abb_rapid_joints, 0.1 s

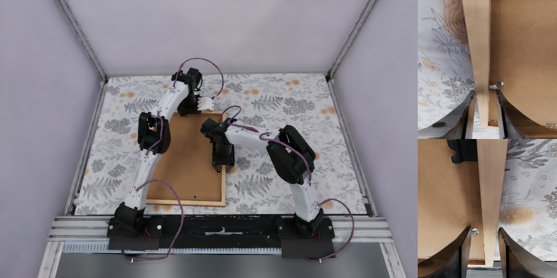R joints 46 120 85 -55 0 50, 230 -14 21, -1 1 -100, -4 -100 -1, 33. L joints -21 154 146 -75 -2 71, 510 157 23, 13 -2 -99, -99 3 -13, 25. Camera -158 19 959, 49 2 -87, 1 -100 -2
T_ROB_R: MoveAbsJ [46.4,119.5,85.2,-54.6,0.4,49.7], vmax, fine, tool0;
T_ROB_R: g_MoveTo 33.2;
T_ROB_L: MoveAbsJ [-20.7,153.8,146.2,-74.8,-1.6,71.4], vmax, fine, tool0;
T_ROB_L: g_MoveTo 24.7;

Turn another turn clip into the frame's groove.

T_ROB_R: MoveAbsJ [46.3,119.3,84.8,-54.8,0.9,49.5], vmax, fine, tool0;
T_ROB_R: g_MoveTo 29.6;
T_ROB_L: MoveAbsJ [-20.7,153.8,146.2,-74.7,-1.6,71.4], vmax, fine, tool0;
T_ROB_L: g_MoveTo 10.2;
